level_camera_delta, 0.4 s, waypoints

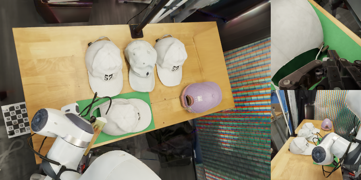R 149 860 -82, 60 77 -19, -48 16 -86, 0. Camera 886, 37 92 13, 93 -38 0

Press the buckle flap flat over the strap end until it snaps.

R502492494492454498501
